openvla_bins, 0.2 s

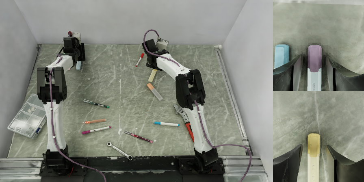R 115 -148 1161, 24 -16 96, 93 31 -19, 44. L -345 -213 1211, -6 -37 93, 100 -3 5, 43. Camera 950, 3 -52 -85

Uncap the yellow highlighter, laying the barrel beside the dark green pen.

128 131 133 128 128 128 126 128 119 117 133 128 128 127
